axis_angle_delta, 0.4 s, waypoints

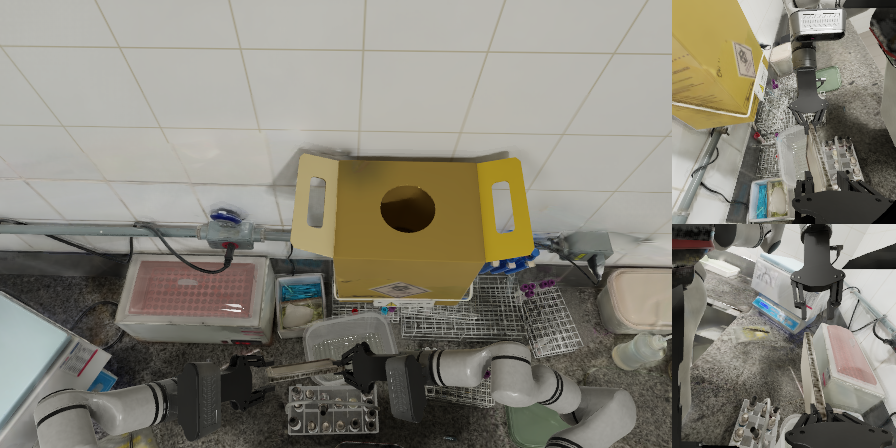R 265 51 272, 10 80 -59, 92 15 36, 9. L 229 180 347, 33 -63 -70, -93 -7 -37, 37. Camera 71 39 1200, 48 3 -88, 4 -100 -1

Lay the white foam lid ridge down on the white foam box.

right position: -0.4 -5.2 0.9; rotation: 0.95 -0.22 -0.20 13.8; gripper: 0.5
left position: -0.1 -2.1 0.4; rotation: -0.18 -0.66 -0.73 5.2; gripper: 3.6
